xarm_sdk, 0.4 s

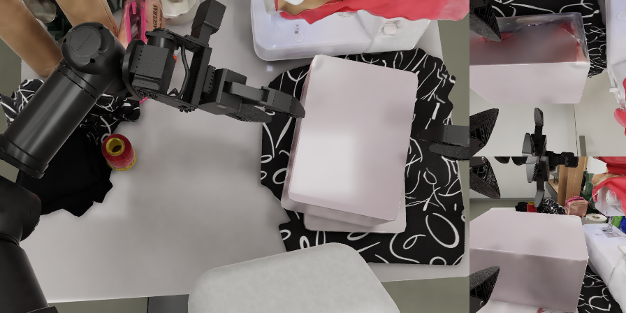R 365 -256 206, 15 85 -50, 0 -51 -86, 92. L 396 -41 202, -13 -85 -52, -13 -50 86, 92. Camera 156 42 1074, 19 1 -98, 4 -100 0
right.set_servo_cartesian([365.3, -256.5, 206.1, -120.1, -4.0, -7.4])
right.set_gripper_position(850)
left.set_servo_cartesian([395.9, -41.3, 201.9, 121.1, -2.5, -10.4])
left.set_gripper_position(850)

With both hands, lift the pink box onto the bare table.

right.set_servo_cartesian([363.9, -260.7, 200.2, -120.9, -0.1, -9.4])
left.set_servo_cartesian([398.5, -50.3, 200.6, 121.1, 0.0, -9.4])
